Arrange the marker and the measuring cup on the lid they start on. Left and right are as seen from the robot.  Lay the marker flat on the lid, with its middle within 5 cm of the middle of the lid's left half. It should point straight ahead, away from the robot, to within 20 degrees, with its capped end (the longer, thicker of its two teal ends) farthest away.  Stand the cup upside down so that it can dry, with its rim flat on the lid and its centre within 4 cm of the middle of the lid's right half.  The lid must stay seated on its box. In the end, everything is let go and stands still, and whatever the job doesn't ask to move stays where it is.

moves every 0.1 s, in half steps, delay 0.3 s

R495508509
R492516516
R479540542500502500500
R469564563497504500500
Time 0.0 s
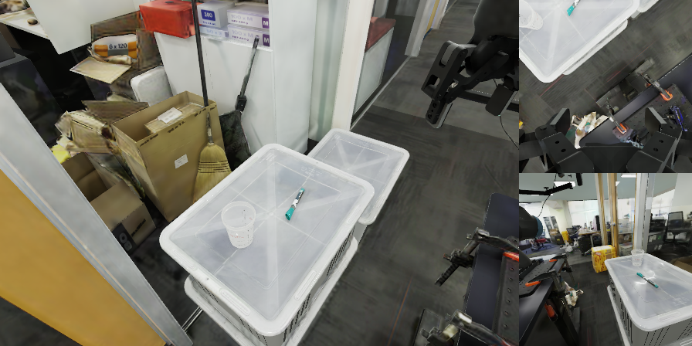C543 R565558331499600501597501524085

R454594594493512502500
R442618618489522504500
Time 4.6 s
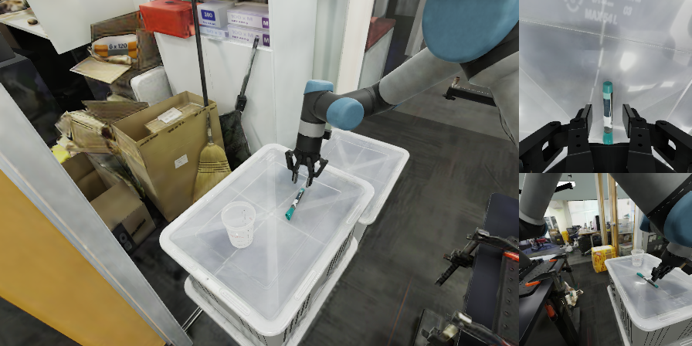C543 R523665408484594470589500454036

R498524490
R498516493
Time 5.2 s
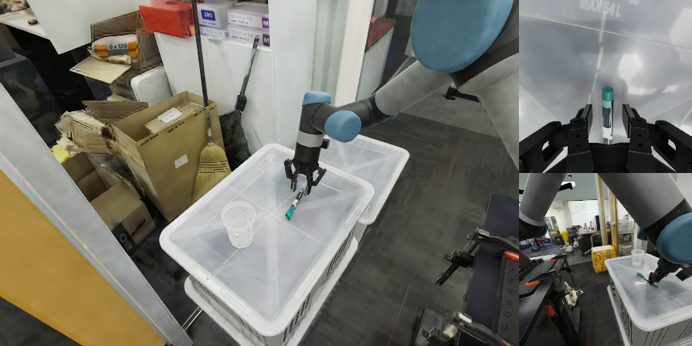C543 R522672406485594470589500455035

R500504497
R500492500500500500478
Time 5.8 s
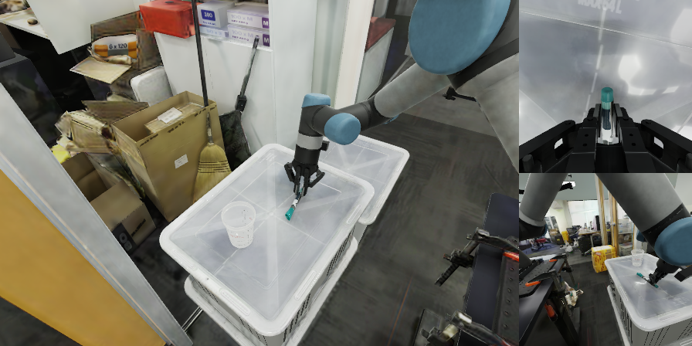C543 R522673405485594470589500455014

R506434515
R504448514
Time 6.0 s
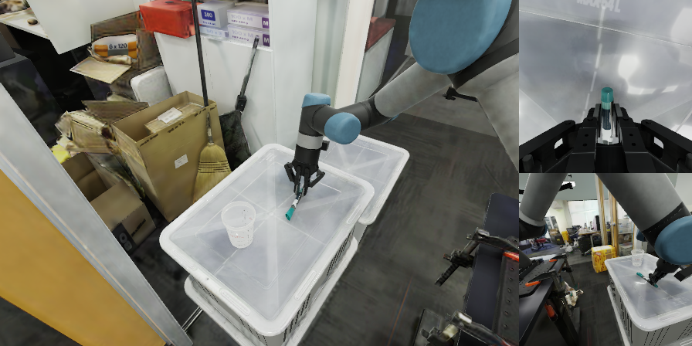C543 R522672405485594469589500455014

R504462511
R502474510
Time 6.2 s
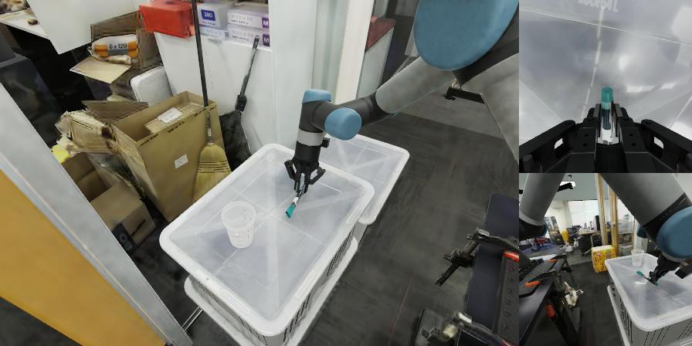C543 R523669405485594469589500455014

R501480508
R502484507
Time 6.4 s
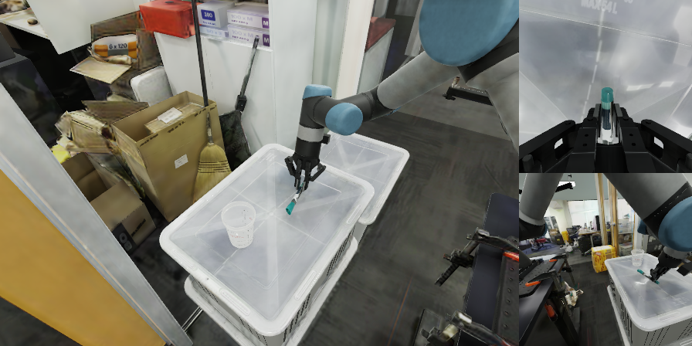C543 R523666405485594469589500455014

R501490506
R501494506
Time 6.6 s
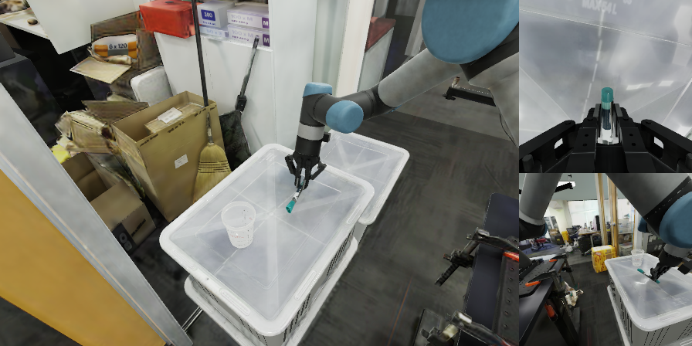C543 R523665406485594469589500455014

hold
hold
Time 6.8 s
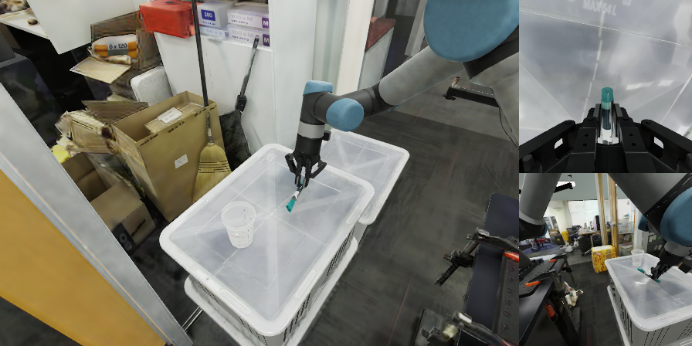C543 R523664406485594470589500455014

R500504500
R498504499
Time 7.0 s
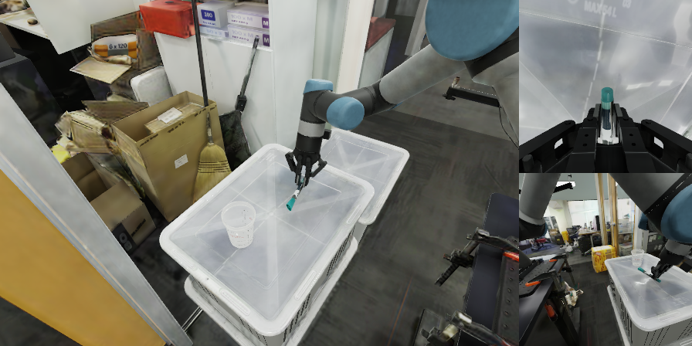C543 R523663406485594470589500455014

R500504497
R500504497
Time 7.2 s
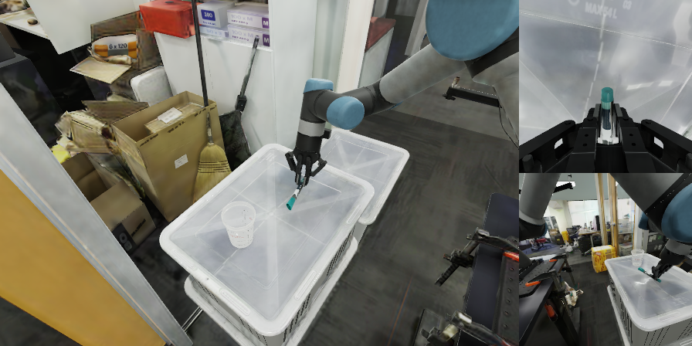C543 R523663407485594470589500455014

R500504497
R500504497
R500504497
R498504483
R497504469
R493502430
R488498395
R482492355500504500490
R476490328501510498490
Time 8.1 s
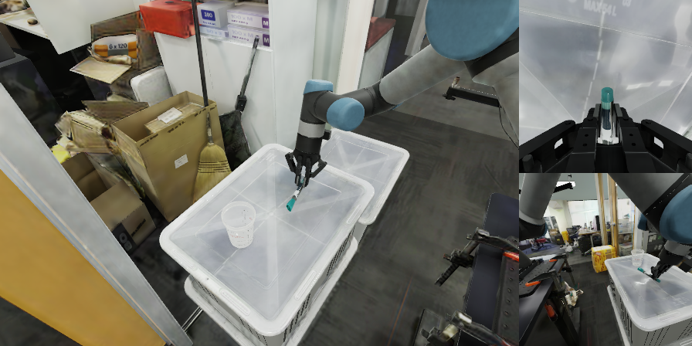C543 R523663405485594470589500455014

R472488317505538494490
R469488314509564489490
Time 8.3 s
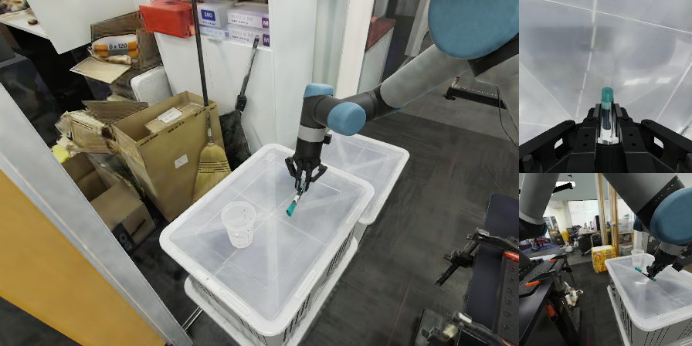C543 R522664400485594470589500455014

R466488321510592488490
R465490329513610487490
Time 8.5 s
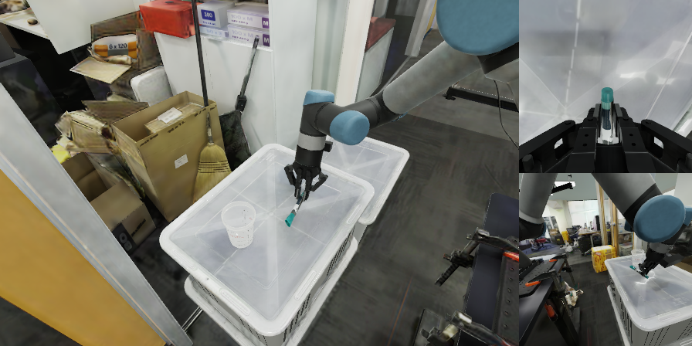C543 R522664393485594470589500455014

R458490336510622490490
R455490341511628493490
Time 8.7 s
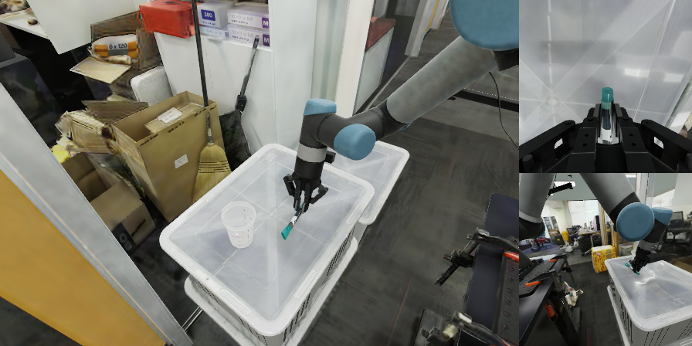C543 R519663378484595473583498444014

R442492346508630499490
R430494352507632504490
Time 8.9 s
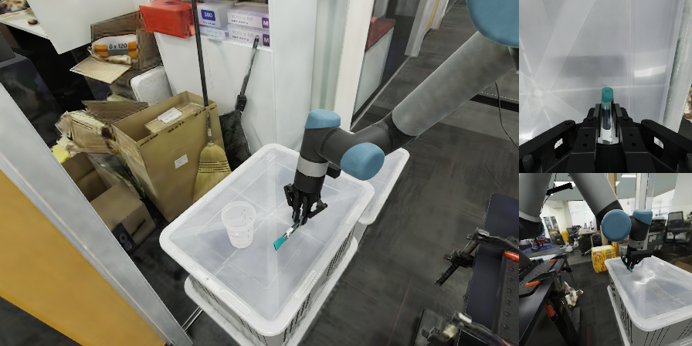C543 R517663368482596479569497427014

R409498368507632511490
R392502383506634515490
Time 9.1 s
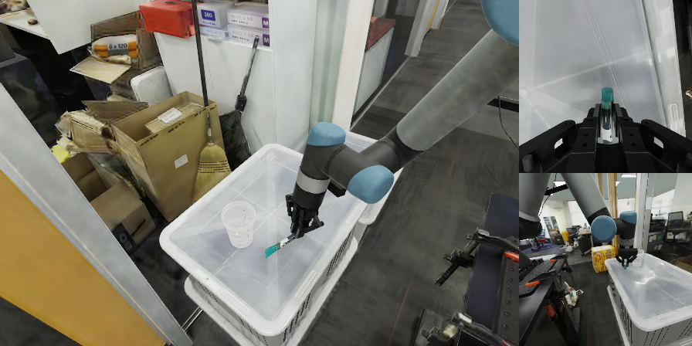C543 R515663358479597487547498412014

R375508426503628518490
R363514468503620521490
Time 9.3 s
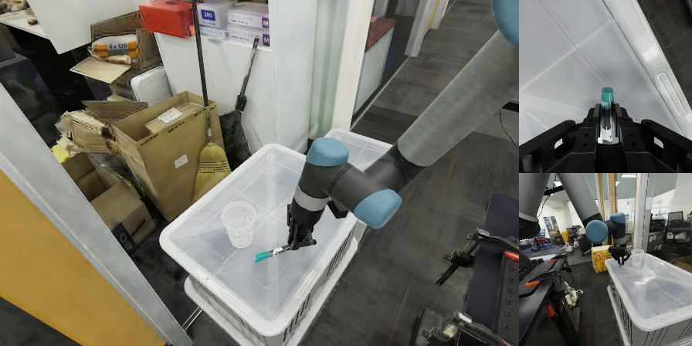C543 R511663350477597495523500403014

R370518510500594518490
R380522541501568514490
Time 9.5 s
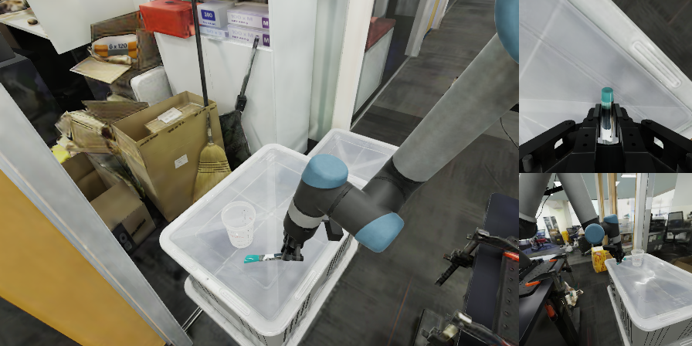C543 R505663343474597503497502400014

R404526551500540510490
R425530550501522506490
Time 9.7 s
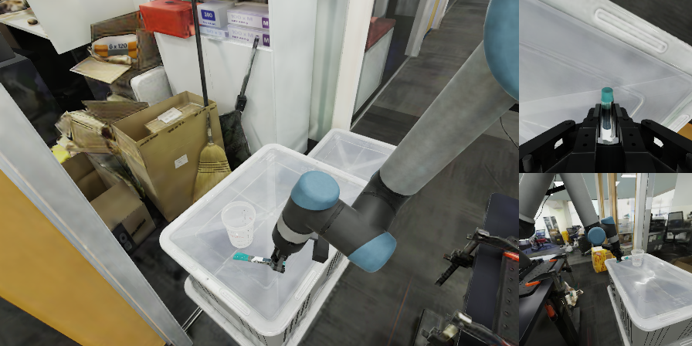C543 R498664340472596510472502404014

R450534539500510503490
R467534527
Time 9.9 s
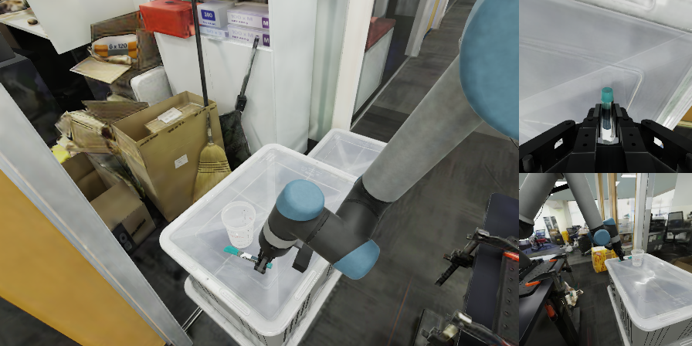C543 R490665342471595515456501410014

R479532516
R490526510
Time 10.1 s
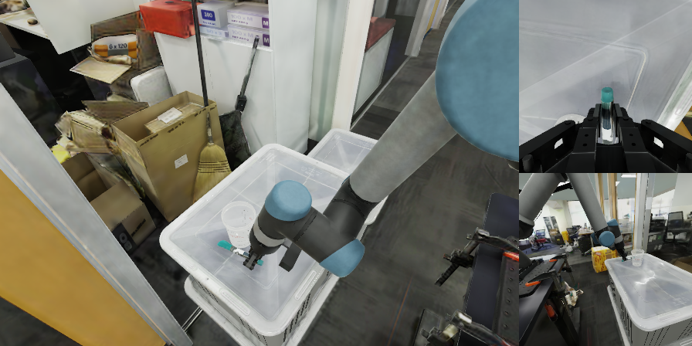C543 R485667345471594517451500413014

R493518505
R497512503
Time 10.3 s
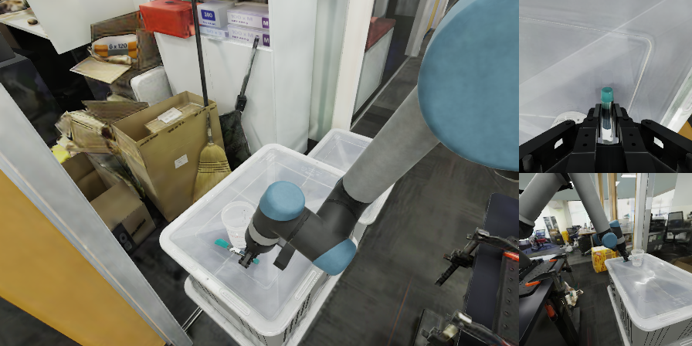C543 R483668347470594517450500413014

R497506503
R499504502
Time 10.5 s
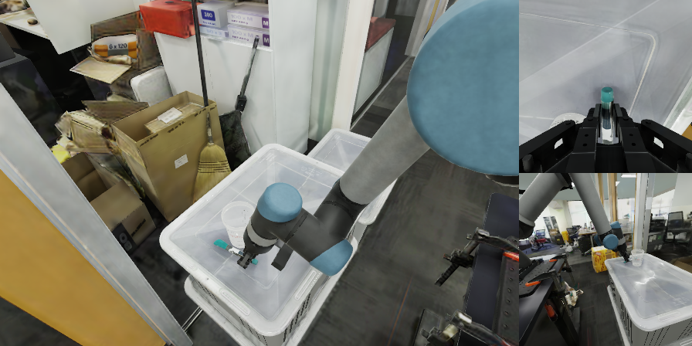C543 R482670347470594517450500413014

R499502502500502500522
R499502502500502500522
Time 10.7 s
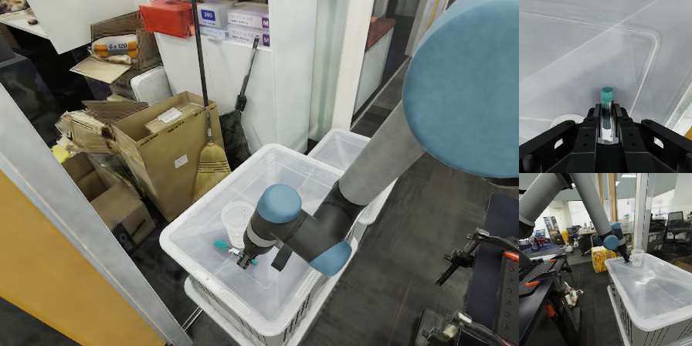C543 R482671348470594517450500413014

R499502502500502500522
R499502502500500500522
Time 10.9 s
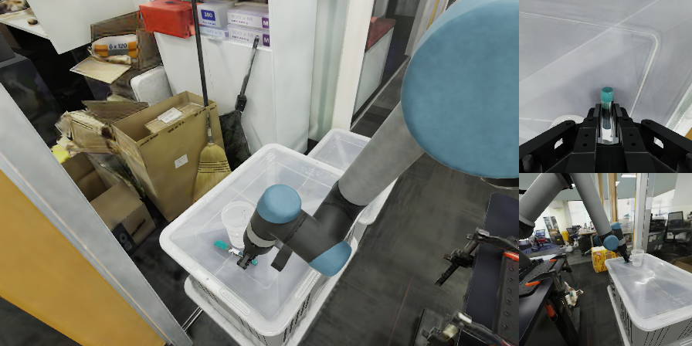C543 R482671348470594517450500413014

R500500500500500500514
hold
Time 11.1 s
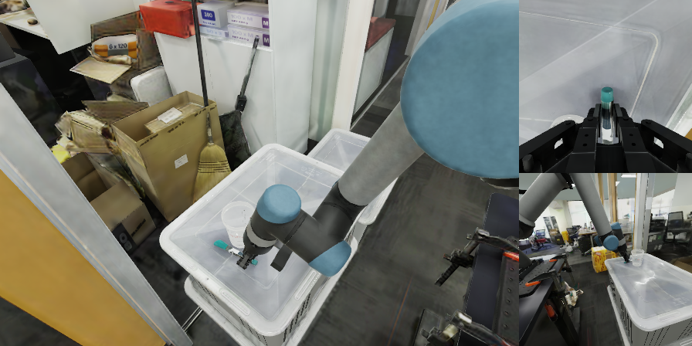C543 R482671348471594517450500413017

hold
hold
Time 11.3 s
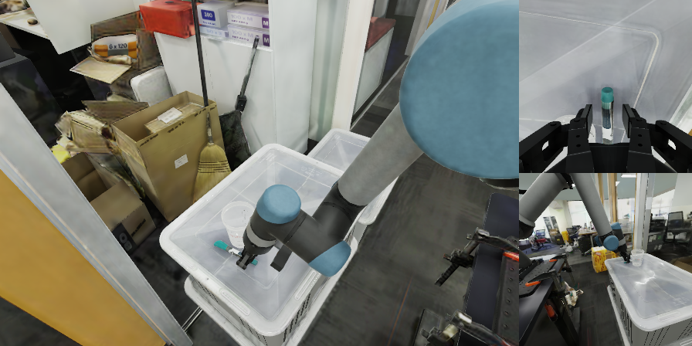C543 R482672348471594517450500414035

R504486498
R507474495
R530446501
R552418509
R579400526496490502500
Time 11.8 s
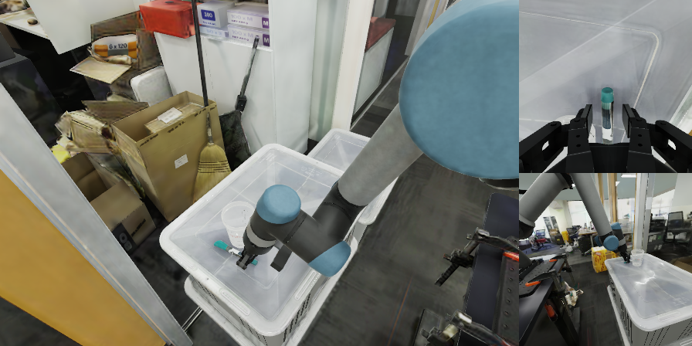C543 R482672348471594517450500414035

R601390544492482504500
R596402553484458510500
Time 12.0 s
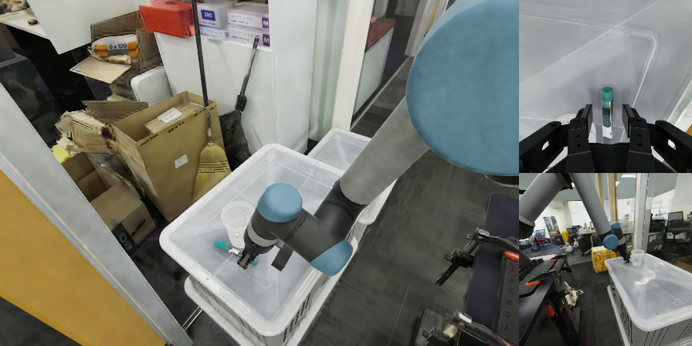C543 R483669348471594517450500414035

R585416557478438518500
R565432559474422525507
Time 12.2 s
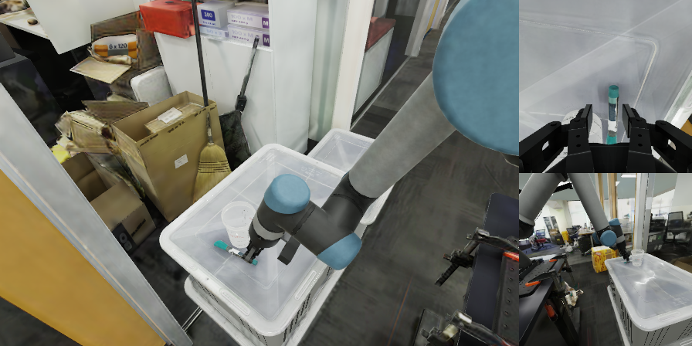C543 R487664349470594516451500413035

R550442562471412533507
R535450568471408541516
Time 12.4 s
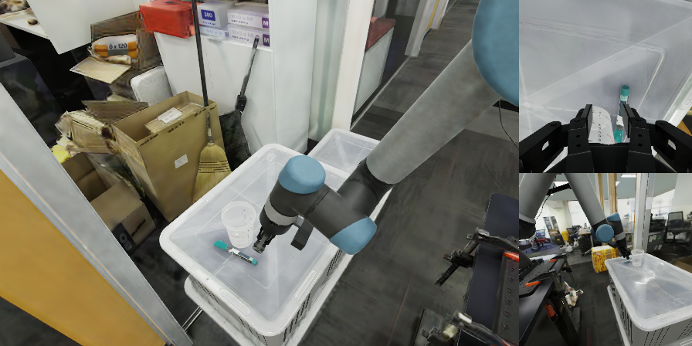C543 R493658352468594512457497410035

R524456572472406547516
R513462575474408554522
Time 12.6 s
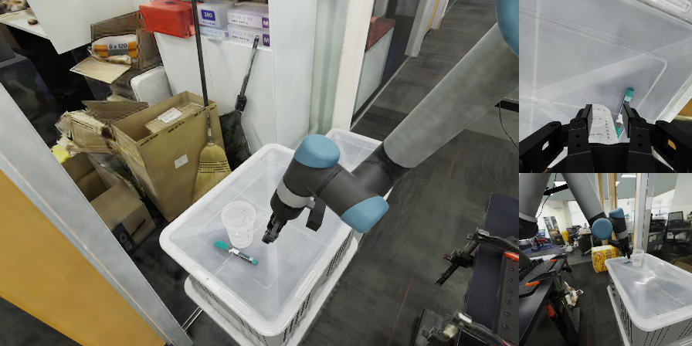C543 R498654355464593501472490405035

R505468579475410559520
R494478580475414565523
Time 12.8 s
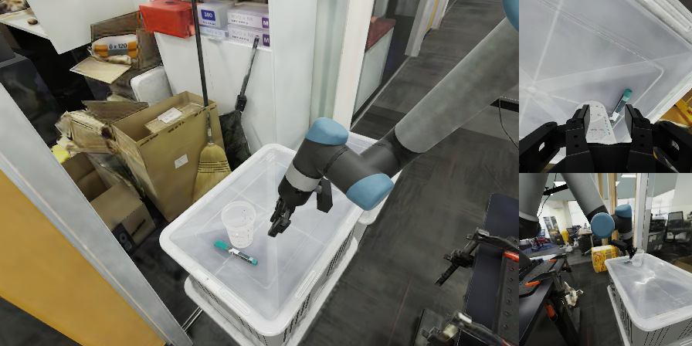C543 R500652359458590487492482402042

R485486578477416569522
R475496575477422575520
